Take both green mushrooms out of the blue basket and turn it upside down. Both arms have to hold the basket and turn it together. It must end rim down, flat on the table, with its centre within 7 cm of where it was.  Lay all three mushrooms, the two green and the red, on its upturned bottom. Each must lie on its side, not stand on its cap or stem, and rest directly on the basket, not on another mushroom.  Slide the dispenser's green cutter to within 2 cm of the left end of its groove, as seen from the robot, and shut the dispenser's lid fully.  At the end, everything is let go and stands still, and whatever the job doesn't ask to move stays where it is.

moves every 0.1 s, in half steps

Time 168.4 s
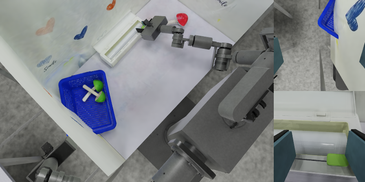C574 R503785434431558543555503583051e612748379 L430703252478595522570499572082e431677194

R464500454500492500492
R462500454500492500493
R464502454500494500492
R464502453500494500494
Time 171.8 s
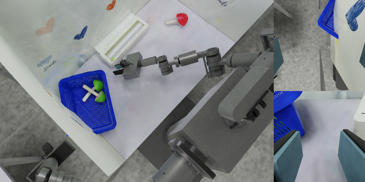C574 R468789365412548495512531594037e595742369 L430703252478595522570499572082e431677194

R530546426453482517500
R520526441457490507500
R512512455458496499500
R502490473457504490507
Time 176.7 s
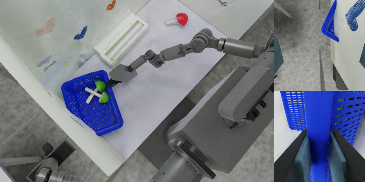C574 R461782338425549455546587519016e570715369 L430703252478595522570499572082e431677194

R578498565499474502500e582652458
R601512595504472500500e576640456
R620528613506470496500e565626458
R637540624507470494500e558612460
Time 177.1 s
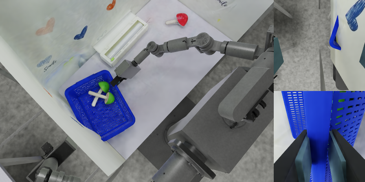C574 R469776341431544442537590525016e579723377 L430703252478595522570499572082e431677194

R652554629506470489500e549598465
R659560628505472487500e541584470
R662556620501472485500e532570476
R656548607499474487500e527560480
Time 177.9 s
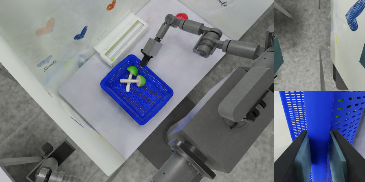C574 R510783371453550427533587538016e594733390 L430703252478595522570499572082e431677194

R610500565496480499500e514498514
R602492553495482502500e517492517
R592488541495482502500e521488518
R581496528498482499500e522486517
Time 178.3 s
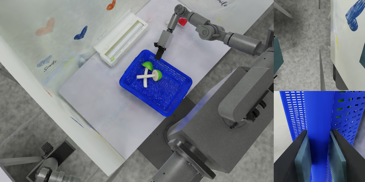C574 R531783381464549420526587541016e599733395 L430703252478595522570499572082e431677194

R577496522500484500500e526490512
R568500517500484500500e524494505
R562500512500486500500e521492506
R543498510500490500500e514494497
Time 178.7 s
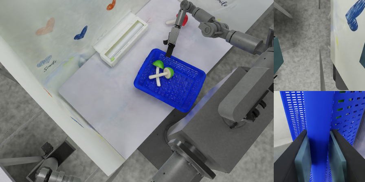C574 R546783384474549417522587544016e603733399 L430703252478595522570499572082e431677194

R526502505e508492495
R512500502e503494491
Re501490492
Re498488493
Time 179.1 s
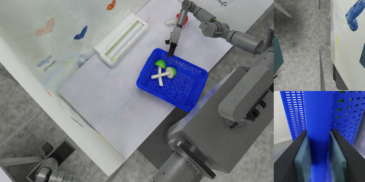C574 R548783385474549417521587544016e604734399 L430703252478595522570499572082e431677194

Re500488494
R500498500500498500514
hold
R500498500500500500509
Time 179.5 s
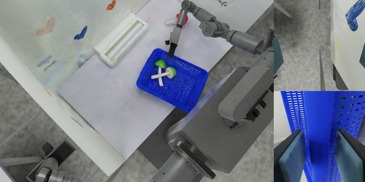C574 R548783385475549416521587544030e604733399 L430703252478595522570499572082e431677194

hold
R502496507500500500514
R505492515500500500513e512480524
R506478524504496501500e507472528
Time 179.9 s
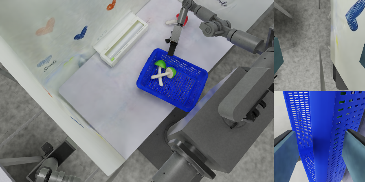C574 R549781387475549416521587544045e605732401 L430703252478595522570499572082e431677194

R513474528508490501500
R497458501519478507500
R488450474528468510500
R482452461529466513500
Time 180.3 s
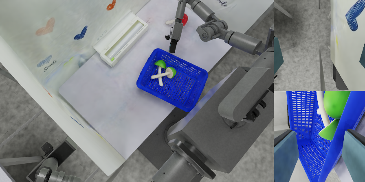C574 R548772386487560421506580560045e599730398 L430703252478595522570499572082e431677194

R485452460530464511500e470498472
R484458462534468513500e481500476
R490466464536474513500
R489472460536480518500
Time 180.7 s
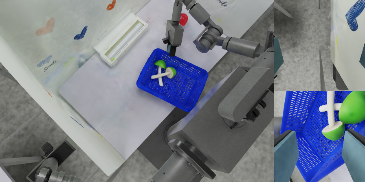C574 R545763378495578438484561578045e595732391 L430703252478595522570499572082e431677194

R489478460535486520500
R495486462537494520509e512528473
R498492461541498522509e524530477
R501500462542502524509
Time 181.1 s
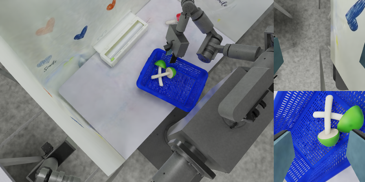C574 R544760370484592463474532591056e596738384 L430703252478595522570499572082e431677194

R501500462541506528506
R503502465534504523507
R503502469529504519506e530516500
R502502477519502513500e526502521
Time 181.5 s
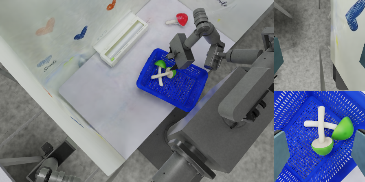C574 R544761363467593487475504597065e601744379 L430703252478595522570499572082e431677194

R503504491512500507500
R502502494506502502500
R501500496
Re501496509
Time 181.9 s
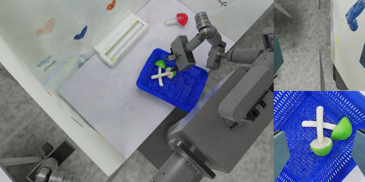C574 R544761363465593491475500597065e603744380 L430703252478595522570499572082e431677194

hold
hold
hold
hold
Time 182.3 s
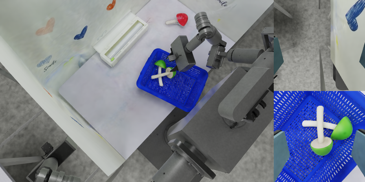C574 R544761363465593491476500597065e603744381 L430703252478595522570499572082e431677194

R496538494512496485471
R493578489524492470471
R495598492531496469485e482488497
R500606496532502471500e484486498
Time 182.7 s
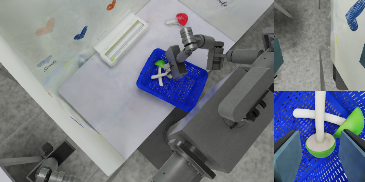C574 R543778361484598508472488595037e600742378 L430703252478595522570499572082e431677194

R501596503525502477500
R499584502520500482500
R500570504511500489500
R499556508e503492520
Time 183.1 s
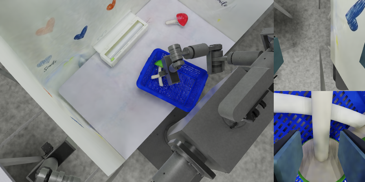C574 R543795362494598519471480594036e599743376 L430703252478595522570499572082e431677194

R499544508e501484530
R501536515
R500522506503502499484
R501510503501502498484e491484518
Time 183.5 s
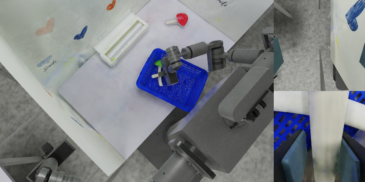C574 R543802363495598520472479594024e599741379 L430703252478595522570499572082e431677194

R500504500500500500484e490478528
R500500506502500501489
R501500503500500500493
R502502501500500500494
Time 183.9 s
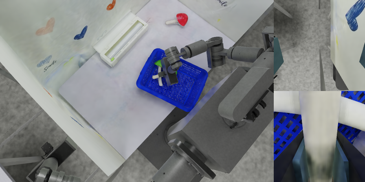C574 R543802364495598521472479594018e598739382 L430703252478595522570499572082e431677194

R500500500500500500494
R500500500500500500504
R501488498
R501476496
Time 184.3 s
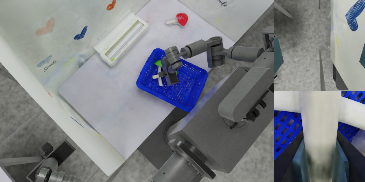C574 R543800364495598521472479593018e597738383 L430703252478595522570499572082e431677194

R501452496
R501430496502498501500e474464524
R493418523507490503500e472450536
R488410555512486502500
